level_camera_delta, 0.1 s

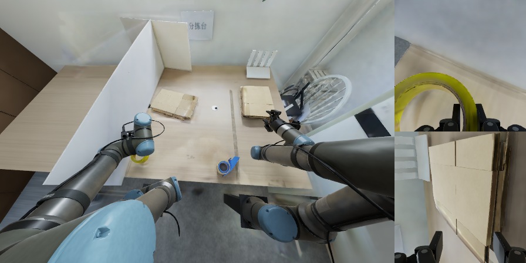R 450 645 430, -4 51 86, -5 86 -51, 60. L -414 694 221, -49 85 -19, -36 0 93, 20. Camera 785, -3 90 44, 100 3 0

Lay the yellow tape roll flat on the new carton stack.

R500500500500500500499 L536437515500516500480
